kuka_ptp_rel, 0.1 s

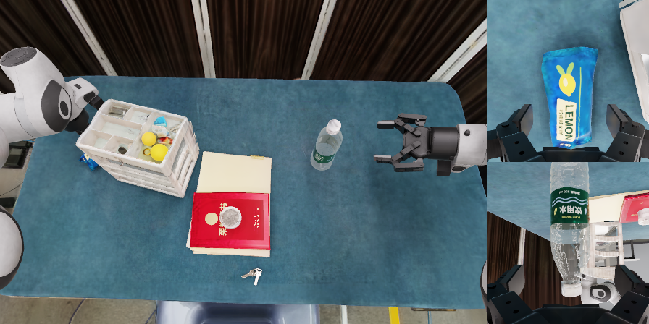R joints -21 27 -14 -112 65 92 -6, 545 -359 194, 23 89 -40, -96 27 3, 85. L joints 16 37 -1 -101 2 131 6, 612 413 57, -12 -1 -99, -61 -79 8, 70. Camera 243 -28 859, 35 0 -94, -1 -100 0

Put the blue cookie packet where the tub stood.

L: PTP_REL {A1 0.02, A2 0.19, A3 0.00, A4 -0.10, A5 -0.04, A6 0.22, A7 -0.29}
L: GRIP(70.0)
